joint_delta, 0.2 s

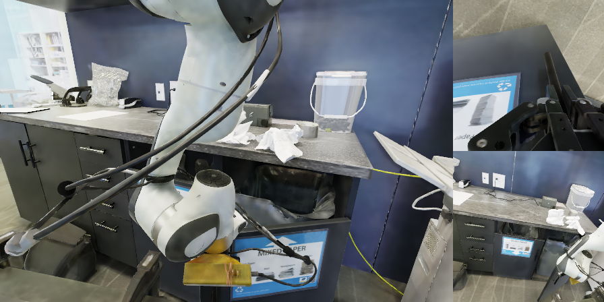R joints -26 75 10 -115 10 200 -46, 459 -107 -298, 18 4 -98, -22 98 0, 13. Camera 14 -229 226, 93 20 -32, 22 -98 2

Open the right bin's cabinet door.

R502498500501502497501532
